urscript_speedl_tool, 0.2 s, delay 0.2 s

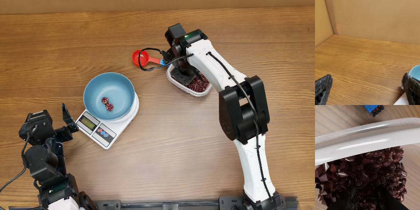R 96 857 411, 9 99 8, 68 -12 72, 18. L -323 716 235, -29 17 94, 95 0 30, 90. Camera 897, -1 94 34, 100 1 0

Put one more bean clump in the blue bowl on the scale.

speedl(in_tool([-0.004, 0.019, -0.130, -0.01, -0.01, -0.01]), a=5) # right
rq_move(211) # right
speedl(in_tool([0.000, 0.000, 0.000, 0.00, 0.00, 0.00]), a=5) # left
rq_move(0) # left
